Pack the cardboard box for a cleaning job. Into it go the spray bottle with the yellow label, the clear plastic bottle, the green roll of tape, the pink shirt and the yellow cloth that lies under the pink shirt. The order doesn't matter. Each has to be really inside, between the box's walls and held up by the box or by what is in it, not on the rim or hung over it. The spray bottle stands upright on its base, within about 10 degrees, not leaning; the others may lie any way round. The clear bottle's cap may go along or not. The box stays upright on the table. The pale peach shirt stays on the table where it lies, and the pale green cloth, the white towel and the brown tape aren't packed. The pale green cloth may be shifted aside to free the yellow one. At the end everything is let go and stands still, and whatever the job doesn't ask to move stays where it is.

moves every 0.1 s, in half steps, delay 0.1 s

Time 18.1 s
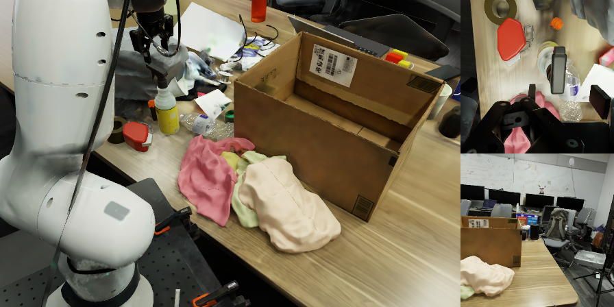C545 R440643489499600499559502581065e449540376

R501502508
R501502508
R501500506
R501500506
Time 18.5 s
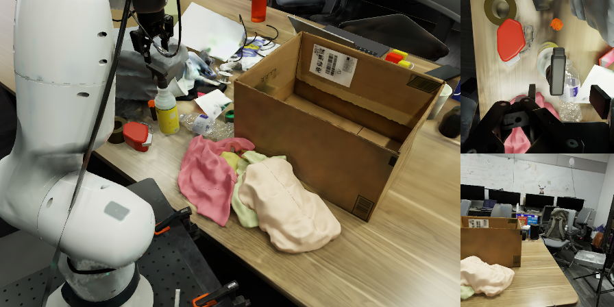C545 R440643490498600499559502581065e450540376

R501502504
hold
hold
hold
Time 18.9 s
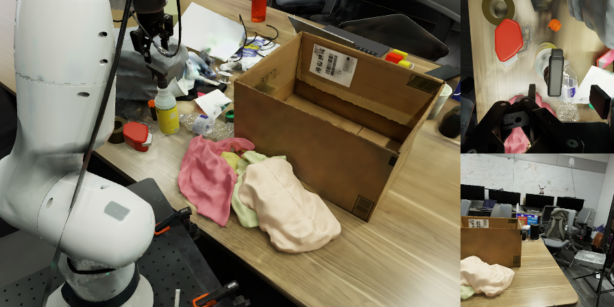C545 R440643491499600500558501581065e450540377

hold
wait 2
R503522493
R504546487502504498500
R504568487
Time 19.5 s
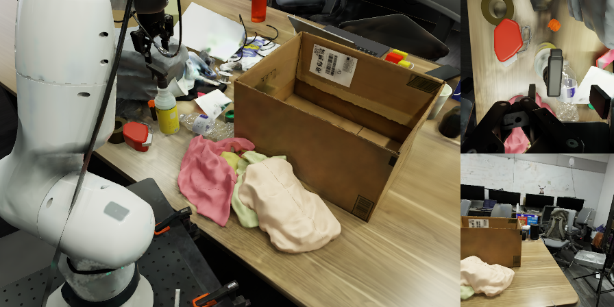C545 R440644491499600500558500581065e450541377

R504578485
R504564487
R506554489
R507544491
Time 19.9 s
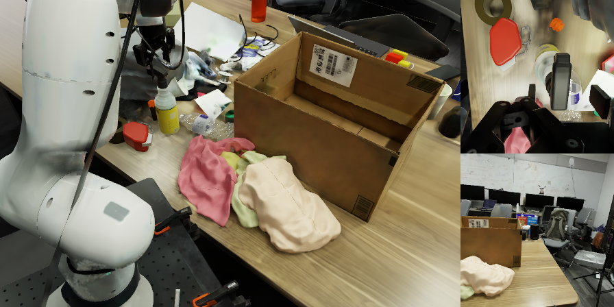C545 R440654490499600501558500581065e451543379

R507538491
R505534491
R505528491
R503524492
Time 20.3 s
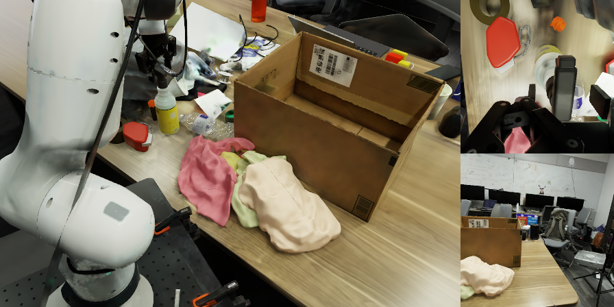C545 R440659490499600501559500581065e452544381

R503522492
R503522492
R503524492
R505518491
